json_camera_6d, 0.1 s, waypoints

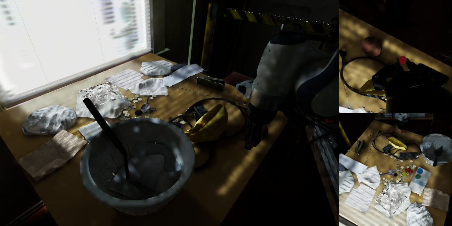R 262 99 664, -2 77 64, -28 61 -74, 30. Camera 534, 2 -77 -64
{"arm": {"position": [0.262, 0.099, 0.664], "rotation": [0.959, 0.193, -0.208, -0.283, 0.609, -0.741], "gripper": 0.030}}

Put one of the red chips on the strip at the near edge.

{"arm": {"position": [0.257, 0.114, 0.676], "rotation": [0.959, 0.192, -0.209, -0.284, 0.609, -0.741], "gripper": 0.000}}
